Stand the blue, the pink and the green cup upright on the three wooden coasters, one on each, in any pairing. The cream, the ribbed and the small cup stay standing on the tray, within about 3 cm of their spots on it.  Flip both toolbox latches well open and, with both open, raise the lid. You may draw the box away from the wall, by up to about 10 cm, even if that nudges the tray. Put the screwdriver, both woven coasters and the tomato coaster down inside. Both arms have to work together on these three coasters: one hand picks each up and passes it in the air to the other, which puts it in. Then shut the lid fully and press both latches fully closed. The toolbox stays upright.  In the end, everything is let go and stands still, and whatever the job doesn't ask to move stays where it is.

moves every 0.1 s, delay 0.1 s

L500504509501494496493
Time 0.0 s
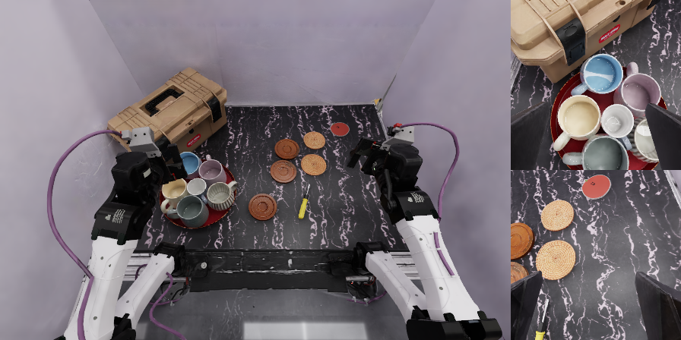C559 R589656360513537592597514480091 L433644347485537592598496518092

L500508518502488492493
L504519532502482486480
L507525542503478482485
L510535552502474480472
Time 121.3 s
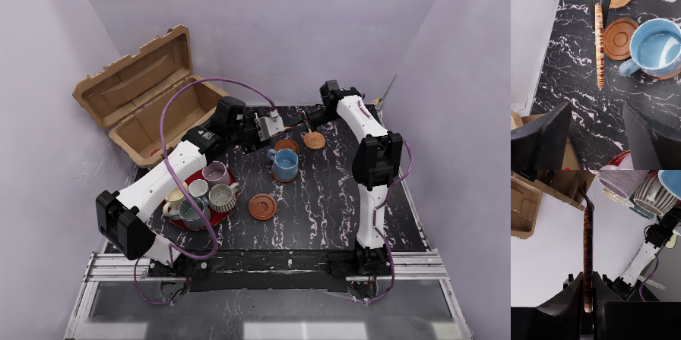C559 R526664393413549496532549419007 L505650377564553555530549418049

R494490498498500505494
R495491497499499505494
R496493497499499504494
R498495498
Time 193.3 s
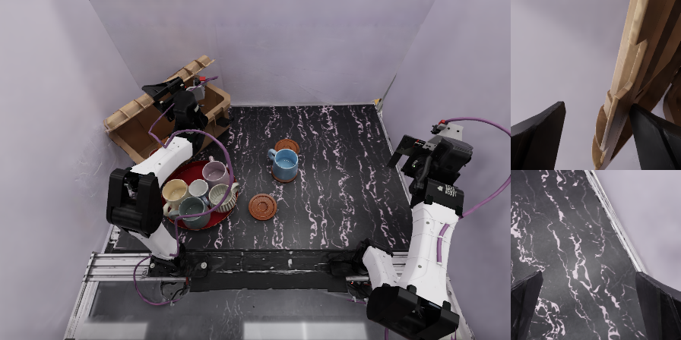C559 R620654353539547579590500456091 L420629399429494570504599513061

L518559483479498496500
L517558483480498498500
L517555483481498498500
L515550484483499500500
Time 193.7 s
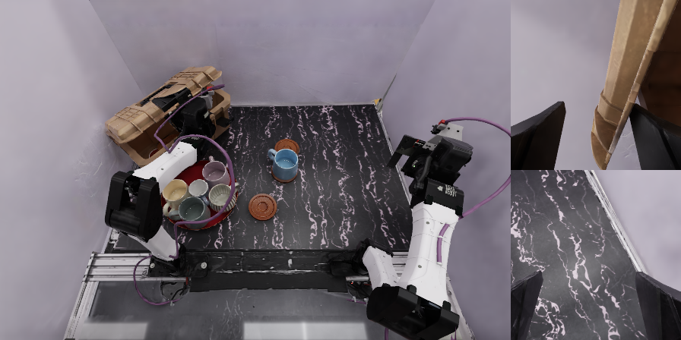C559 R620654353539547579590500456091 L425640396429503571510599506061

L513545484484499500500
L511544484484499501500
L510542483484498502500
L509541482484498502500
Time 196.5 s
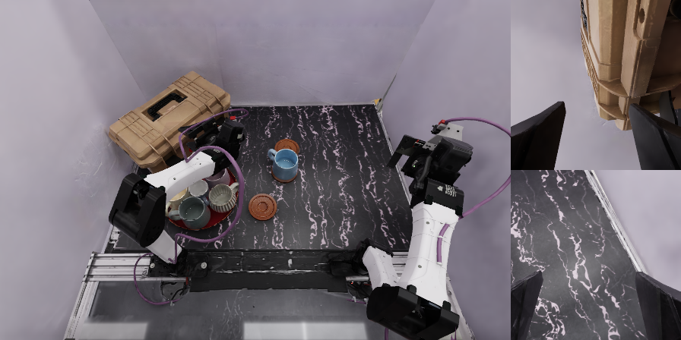C559 R620654353539547579590500456091 L441657382429518568513598487061

L500498500
L500498500
L500498500
L500498500
L500498500
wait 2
L503498493501499499500
L506497486501498498500
L508498481504496494500
L506499479507495490500
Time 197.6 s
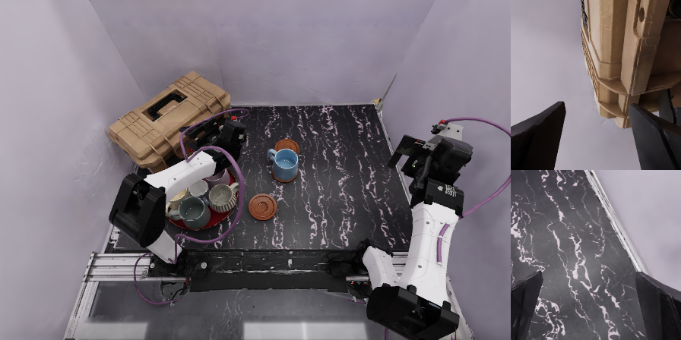C559 R620654353539547579590500456091 L443656380430519569515598488061

L500504478512491484495
L495508477515488480495
L493509476519485476492
L493512475521484473492
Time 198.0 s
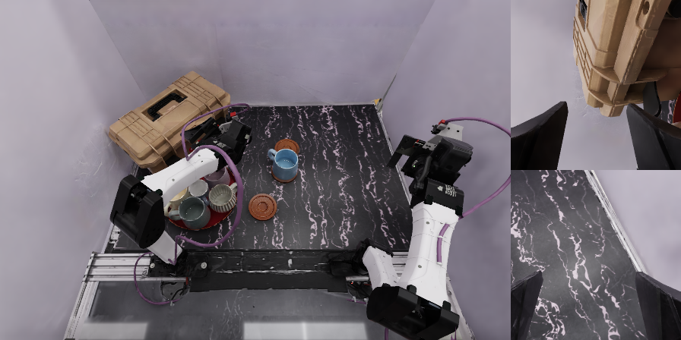C559 R620654353539547579590500456091 L444654376428522566533594504055

L495516475522483471492
L495518474523483469492
L497519475524482466492
L498520475524482464492
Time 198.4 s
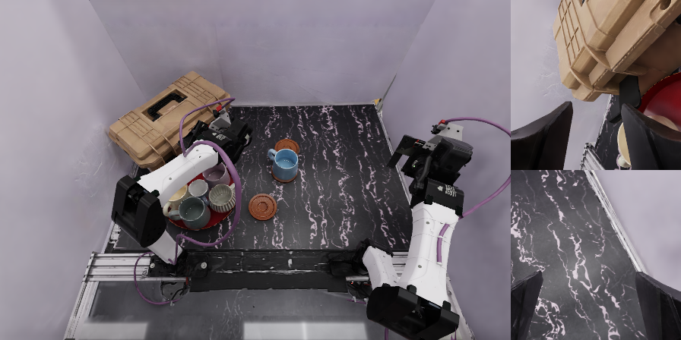C559 R620654353539547579590500456091 L443656370425527561555577533043

L499518474525482462492
L499514473526482461492
L498510472527481461492
L497510471526482462492
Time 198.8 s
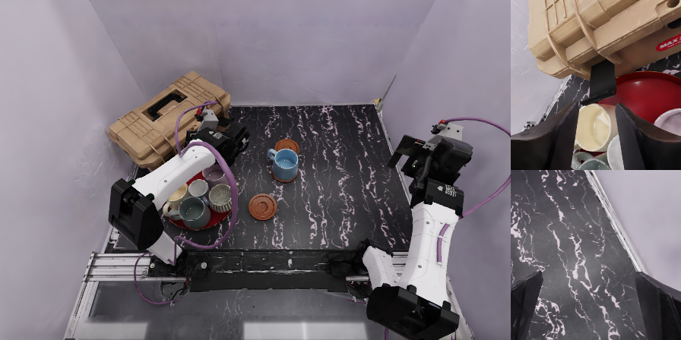C559 R620654353539547579590500456091 L444658366427537558569542560032

L496515474521484467492
L496520477516487472492
L494526485512490478492
L492531492509492483492
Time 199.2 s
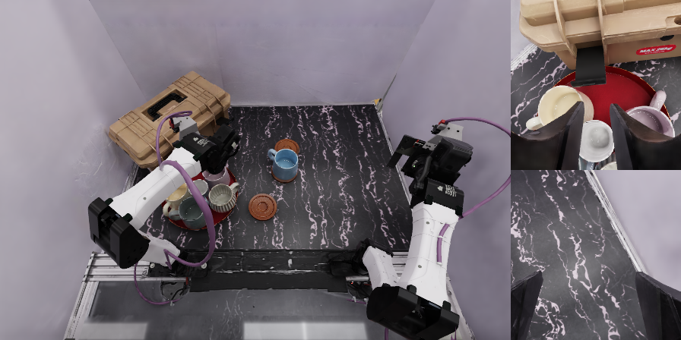C559 R620654353539547579590500456091 L443658360432544559568506574022

L488535495503494490492
L484535497498496495492
L487527497497497498493
L492520496496499499495
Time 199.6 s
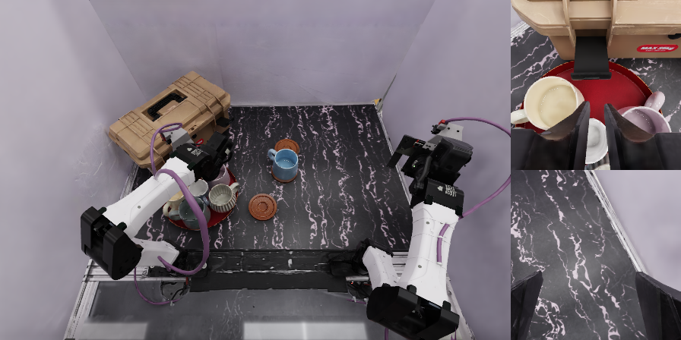C559 R620654353539547579590500456091 L440666359432546557564498577010

L496512496497500499495
L496511495496500500495
L495511494495500500495
L495511493495500500500
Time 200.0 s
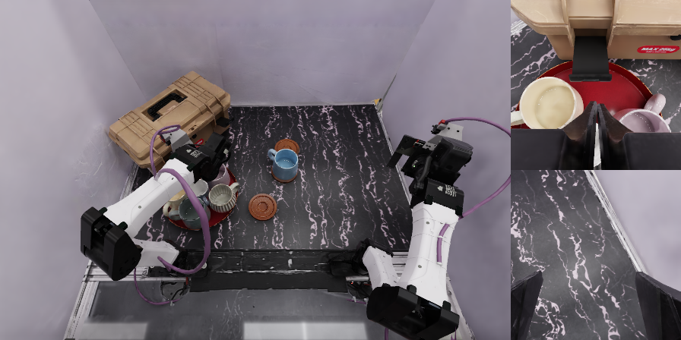C559 R620654353539547579590500456091 L440666360433546558564497577000

L495510493495500500500
L496507495497500500500
L498503497498500500506
L499501499
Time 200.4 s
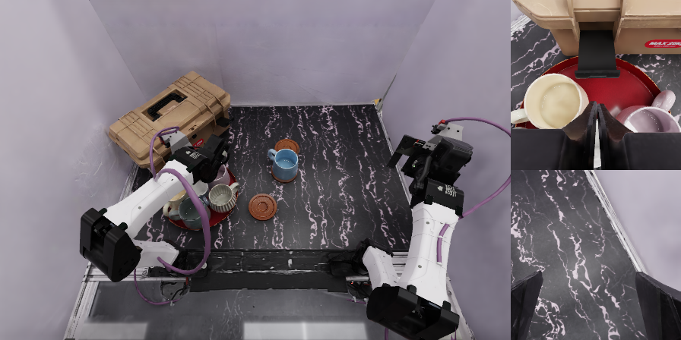C559 R620654353539547579590500456091 L439669358433548556564499577000

hold
hold
L501510503502500500500
L503520507504501499500
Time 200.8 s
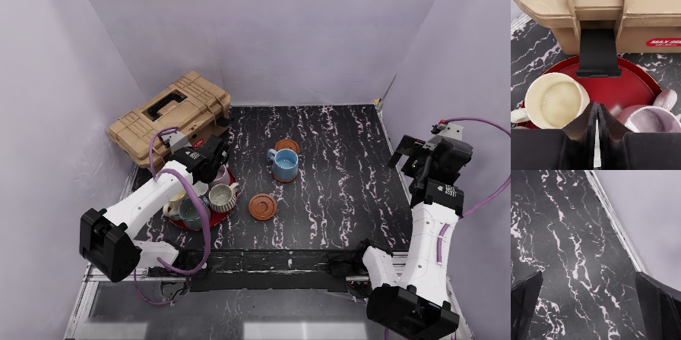C559 R620654353539547579590500456091 L439669358433549556564499577000

L502529507503502499500
L502530509503503499500
L495519514502502499500
L489509518502502500500
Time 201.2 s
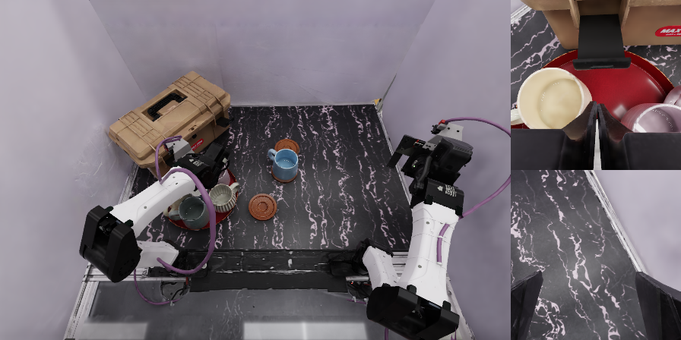C559 R620654353539547579590500456091 L438680358433549556565502576000

L485497518501501500500
L485490515500501500500
L489481513
L491474512
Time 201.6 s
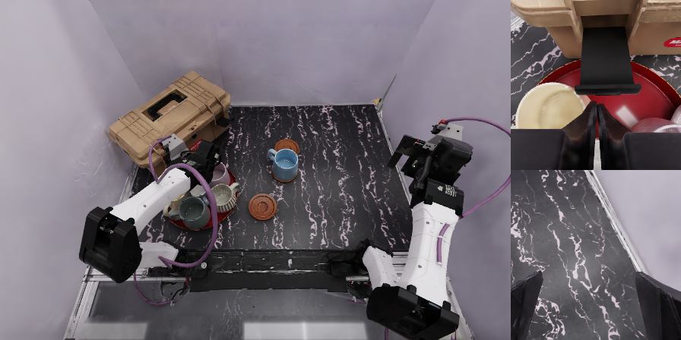C559 R620654353539547579590500456091 L431680361432550554564505577000

L494466515503502499500
L496460518504502498500
L493460520506502499500
L490463521506501499500
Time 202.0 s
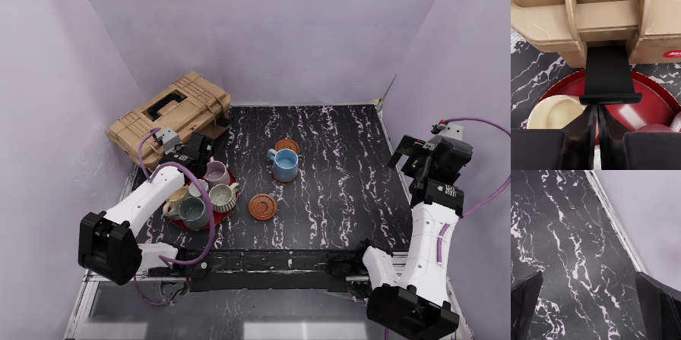C559 R620654353539547579590500456091 L429673364433551555565504576000

L489472521506501499500
L488476523506501499500
L489481523507501499500
L490484523507500500500
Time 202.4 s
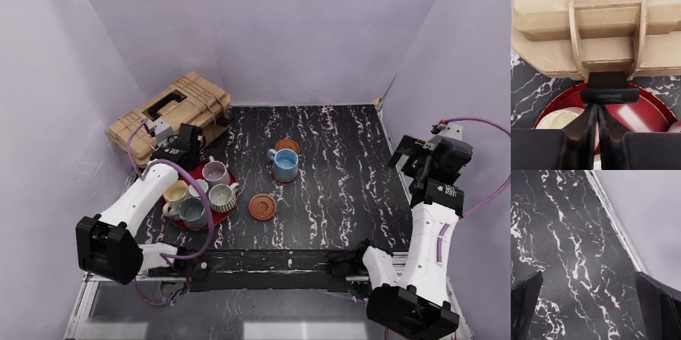C559 R620654353539547579590500456091 L425669367434551555565504576000

L491486523507500500500
L491488524506500500500
L489490523506500499500
L488492522505499499500
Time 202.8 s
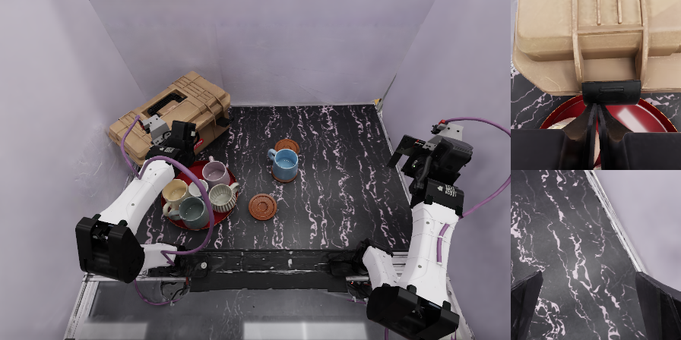C559 R620654353539547579590500456091 L421668370433550555565504576000

L493492519505500499500
L497492516505500499500
L500492515505500499500
L500492515505499499500
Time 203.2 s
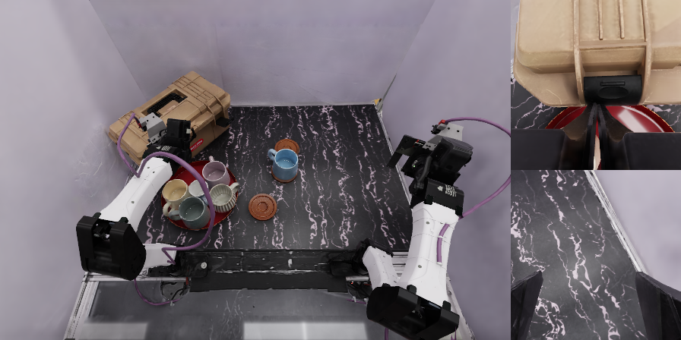C559 R620654353539547579590500456091 L419668371433550555565504576000

L500493515506499499500
L500492515506499499500
L506493504505497499500
L512494493505495499500
